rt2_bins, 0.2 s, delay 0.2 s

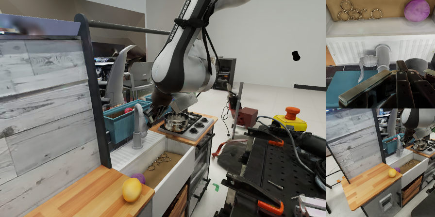R 691 -9 258, 42 2 -91, -3 100 1, 0. Camera 299 455 542, 55 -76 -34, -81 -58 0

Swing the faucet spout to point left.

0 133 138 128 128 128 128 255
